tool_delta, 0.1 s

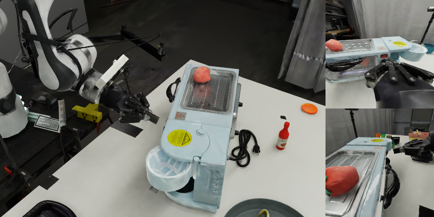R -29 671 777, 88 30 -37, -39 0 -92, 0. Camera 860, 0 63 78, 100 1 0

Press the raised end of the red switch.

R502498517500499500501
